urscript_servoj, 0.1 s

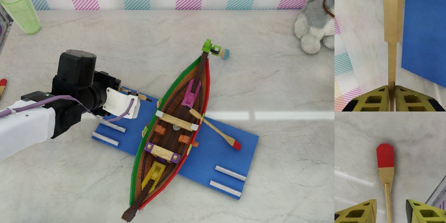R joints -26 120 89 -56 -2 -50, 364 -484 40, 5 0 -100, 40 -91 2, 29. L joints -20 93 50 -2 4 92, 398 153 99, 63 -30 -71, -66 27 -70, 5. Camera 12 2 714, 46 3 -89, 1 -100 -2
servoj([-0.4617, 2.0963, 1.5527, -0.9745, -0.0272, -0.8756]) # right
rq_move(176) # right
servoj([-0.3496, 1.6204, 0.8776, -0.0415, 0.0680, 1.6076]) # left
rq_move(240) # left

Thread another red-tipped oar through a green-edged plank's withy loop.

servoj([-0.4566, 2.1077, 1.5829, -1.0529, 0.0135, -0.8972]) # right
rq_move(173) # right
servoj([-0.3505, 1.6180, 0.8784, -0.0365, 0.0694, 1.6079]) # left
rq_move(255) # left
